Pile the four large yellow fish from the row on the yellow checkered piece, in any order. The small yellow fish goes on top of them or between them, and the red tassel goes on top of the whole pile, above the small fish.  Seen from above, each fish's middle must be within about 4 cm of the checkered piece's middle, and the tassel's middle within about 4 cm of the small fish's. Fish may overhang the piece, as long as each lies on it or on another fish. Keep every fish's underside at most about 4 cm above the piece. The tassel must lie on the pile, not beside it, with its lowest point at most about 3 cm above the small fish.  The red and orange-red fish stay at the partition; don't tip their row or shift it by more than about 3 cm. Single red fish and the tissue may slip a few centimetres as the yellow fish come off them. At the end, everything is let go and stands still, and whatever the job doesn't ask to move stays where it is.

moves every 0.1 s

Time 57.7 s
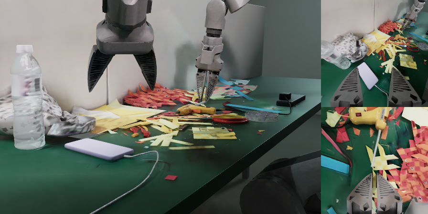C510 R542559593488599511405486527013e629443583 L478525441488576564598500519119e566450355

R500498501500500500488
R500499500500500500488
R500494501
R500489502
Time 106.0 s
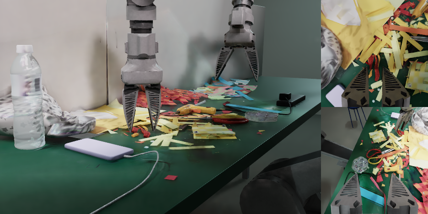C510 R562534545487593465406499533119e653436589 L486557480499600508599499517051e524423421

L497498505
L498500504
L499502502
L500503501
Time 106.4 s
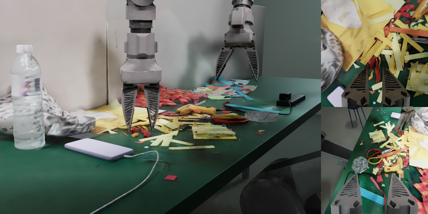C510 R562534545487593465406499533119e653436589 L485557481498600509599500517051e524422422

L501504500
L501504500
L501504500
L500503501
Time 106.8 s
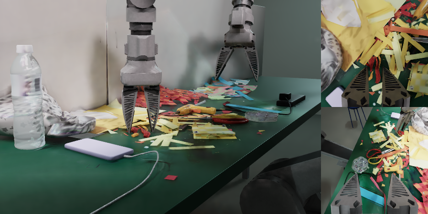C510 R562534545487593465406499533119e653436589 L485558481498600509599500517051e524423422

L500503501
L501503500
L501503500
L500503500e501496504
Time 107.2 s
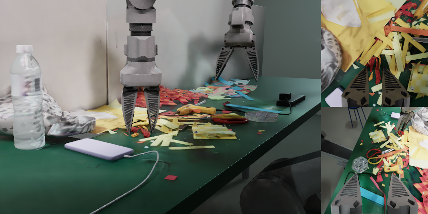C510 R562534545487593465406499533119e653436589 L485559481499600509599500517051e524423423

L500500500
L500500500
L501500499
L501499499
